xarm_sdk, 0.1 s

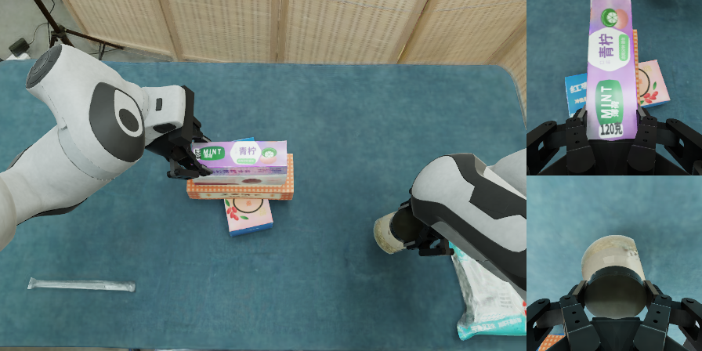R 422 -312 131, 0 26 -96, -100 -5 -2, 61. L 540 85 168, 2 -50 -87, -100 -5 1, 47. Camera 240 -29 852, 36 0 -93, 2 -100 1
right.set_servo_cartesian([422.3, -311.9, 130.7, -179.0, 15.3, -87.1])
right.set_gripper_position(606)
left.set_servo_cartesian([539.7, 85.1, 168.3, 179.6, -30.0, -87.1])
left.set_gripper_position(473)

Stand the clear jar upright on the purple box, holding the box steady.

right.set_servo_cartesian([416.6, -314.2, 147.7, -180.3, 15.1, -88.1])
right.set_gripper_position(207)
left.set_servo_cartesian([539.9, 85.0, 168.3, 179.7, -30.0, -87.2])
left.set_gripper_position(72)
